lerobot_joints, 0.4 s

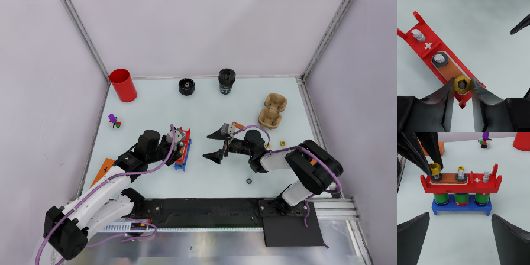R joints 36 90 23 64 -42 -2, 231 5 150, 20 98 -4, 98 -20 0, 87. L joints -35 48 32 -21 15 11, 201 126 156, 51 -66 -55, -80 -61 -1, 22. Camera -183 30 969, 51 1 -86, 0 -100 -2
{"right_j1.pos": 36.2, "right_j2.pos": 90.0, "right_j3.pos": 23.2, "right_j4.pos": 63.7, "right_j5.pos": -41.7, "right_j6.pos": -1.5, "right_grip.pos": 99, "left_j1.pos": -34.5, "left_j2.pos": 47.6, "left_j3.pos": 32.3, "left_j4.pos": -20.5, "left_j5.pos": 15.0, "left_j6.pos": 11.3, "left_grip.pos": 25}

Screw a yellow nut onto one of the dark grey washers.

{"right_j1.pos": 36.2, "right_j2.pos": 90.0, "right_j3.pos": 23.2, "right_j4.pos": 63.7, "right_j5.pos": -41.7, "right_j6.pos": -1.5, "right_grip.pos": 100, "left_j1.pos": -34.5, "left_j2.pos": 47.7, "left_j3.pos": 32.3, "left_j4.pos": -20.4, "left_j5.pos": 15.0, "left_j6.pos": 11.3, "left_grip.pos": 42}
